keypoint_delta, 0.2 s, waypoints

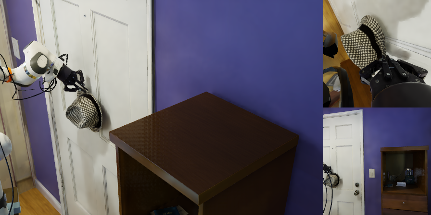R -384 950 1925, 67 73 15, 60 -65 47, 10. Camera 660, 0 48 88, 100 0 0

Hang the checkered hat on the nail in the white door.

R506504505507494499495507491
